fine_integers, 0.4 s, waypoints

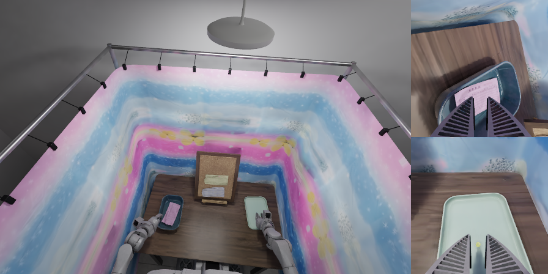R 491 -315 70, 67 -1 -74, -1 -100 0, 24. L 391 376 108, 63 -14 -76, 71 -30 64, 21. Camera -47 70 1460, 66 4 -75, 9 -100 3
49131,-31460,7012,29261,-203,11249,2425,39070,37628,10837,21014,14507,6409,2078

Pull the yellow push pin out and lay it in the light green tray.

47554,-31315,10341,29296,-100,11145,2616,37685,37480,14235,21067,14511,6269,2230
